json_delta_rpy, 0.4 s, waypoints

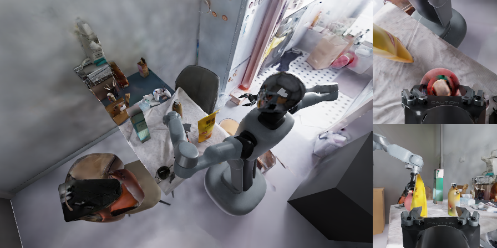R 276 -228 199, 41 91 0, 91 -41 0, 79. L 302 318 121, -21 -15 -97, -59 81 0, 81. Camera -98 659 1201, 41 -35 -84, -65 -76 0

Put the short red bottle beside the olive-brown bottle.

{"right": {"position": {"x": 0.0, "y": 0.1, "z": 0.0}, "rotation": {"roll": 0.0, "pitch": 0.0, "yaw": -0.1}, "grip": 0.80}, "left": {"position": {"x": 109.7, "y": -77.6, "z": 30.6}, "rotation": {"roll": 3.3, "pitch": -2.9, "yaw": 16.1}, "grip": 0.40}}
